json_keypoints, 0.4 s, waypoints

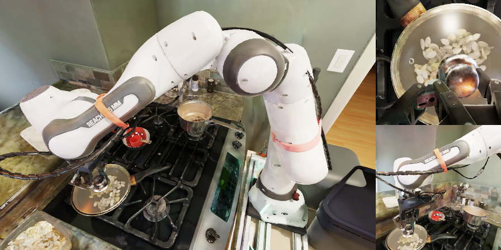R 567 261 136, -16 -2 -99, -9 100 0, 44. Camera 156 477 699, 28 -70 -66, -93 -37 0
{"arm": {"points": [586.3, 262.6, 254.6, 570.2, 228.9, 136.2, 564.6, 292.6, 136.1]}}

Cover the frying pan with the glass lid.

{"arm": {"points": [589.2, 262.6, 251.1, 570.6, 249.7, 132.7, 568.6, 272.9, 132.8]}}
